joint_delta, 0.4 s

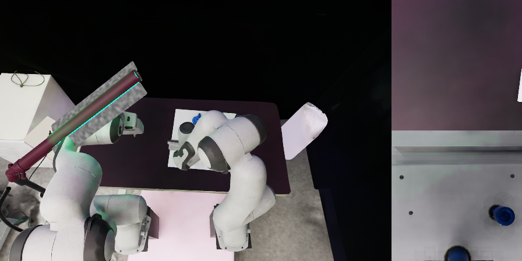R joints 27 16 4 -153 -5 169 87, 349 -32 47, 0 0 -100, -10 -99 0, 15. L joints 1 -38 0 -159 -1 121 46, 331 256 299, 0 -2 -100, 1 -100 2, 78. Camera -139 -40 1236, 46 -3 -89, -3 -100 2

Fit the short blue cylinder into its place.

R500500500500500500500515
